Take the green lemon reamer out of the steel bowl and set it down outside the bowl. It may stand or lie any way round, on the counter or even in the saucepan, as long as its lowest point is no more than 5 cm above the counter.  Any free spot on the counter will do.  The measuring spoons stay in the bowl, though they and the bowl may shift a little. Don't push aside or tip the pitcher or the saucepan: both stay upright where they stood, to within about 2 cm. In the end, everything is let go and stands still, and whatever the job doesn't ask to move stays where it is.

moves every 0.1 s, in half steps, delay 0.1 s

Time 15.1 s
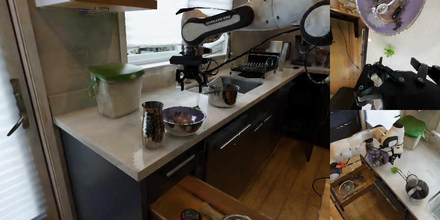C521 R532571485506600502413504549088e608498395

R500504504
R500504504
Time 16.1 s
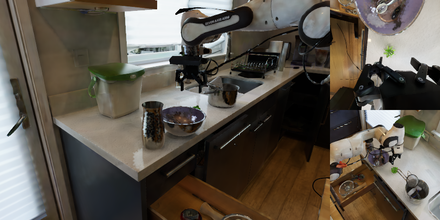C521 R531572486506600502413504549088e608499395

hold
hold
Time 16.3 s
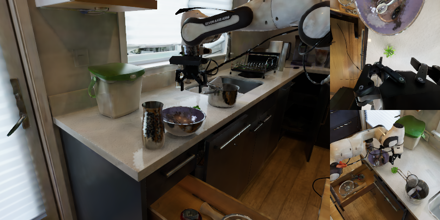C521 R531572486506600502413504549088e608499395

hold
hold
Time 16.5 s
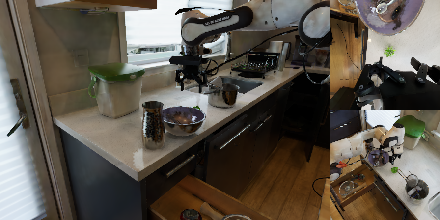C521 R531572486506600502413504549088e608499395

hold
hold
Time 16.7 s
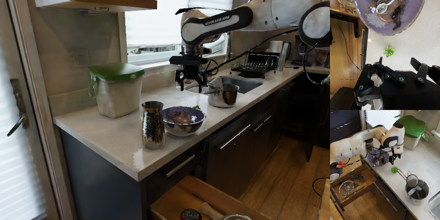C521 R531572486506600502413504549088e608499395

done
